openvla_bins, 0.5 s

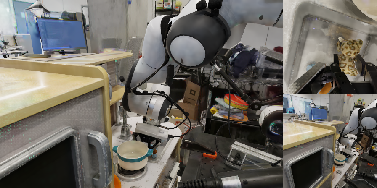R 5 277 895, -24 93 28, -96 -27 4, 35. Camera 515, 0 -95 -31

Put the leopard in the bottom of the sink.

128 128 128 129 128 129 165
